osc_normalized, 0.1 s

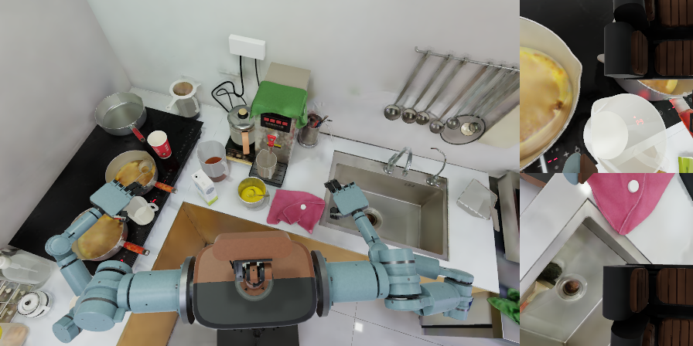R 341 -355 217, -3 -17 -99, -99 15 0, 119, tips -77 -51 121, -113 -186 107, -89 -198 103, -14 -82 62, 5 -92 53. L 358 495 254, 0 30 -95, 97 -21 -6, 109, tips -77 58 117, -102 180 109, -77 193 105, -12 82 61, 8 91 52. Camera -99 -3 1329, 48 -3 -88, -5 -100 1

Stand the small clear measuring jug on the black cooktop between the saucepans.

[0.000, 0.000, 0.000, 0.000, 0.000, 0.000, -0.68, 0.000, 0.000, 0.000, 0.000, 0.000, 0.000, 0.000, 0.000, 0.000, 0.000, 0.000, 0.000, 0.000, 0.000, 0.000, 0.001, -0.001, 0.021, 0.000, 0.000, 0.000, -0.51, 0.000, 0.000, 0.000, 0.000, 0.000, 0.000, 0.000, 0.000, 0.000, 0.000, 0.000, 0.000, 0.000, 0.000, 0.000]
